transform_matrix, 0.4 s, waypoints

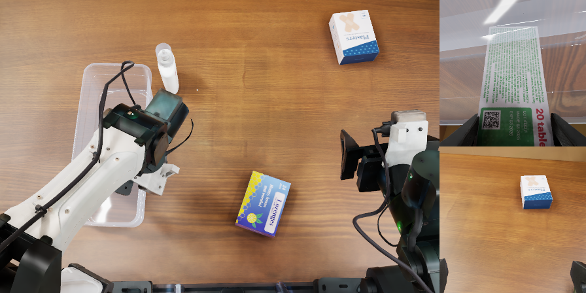R 253 -227 203, 87 6 -49, 7 -100 0, 96. L 235 236 116, 17 54 -82, -97 26 -3, 50. Camera 6 38 904, 31 -2 -95, -2 -100 1
right matrix: 0.490 0.072 0.869 0.253 0.036 -0.997 0.062 -0.227 0.871 0.001 -0.492 0.203; gripper: 0.096
left matrix: -0.200 -0.965 0.167 0.235 -0.800 0.260 0.541 0.236 -0.565 -0.025 -0.824 0.116; gripper: 0.050

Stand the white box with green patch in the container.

right matrix: 0.492 0.072 0.868 0.253 0.036 -0.997 0.062 -0.227 0.870 0.001 -0.493 0.203
left matrix: -0.207 -0.970 0.128 0.227 -0.808 0.243 0.537 0.240 -0.552 0.008 -0.834 0.103; gripper: 0.048
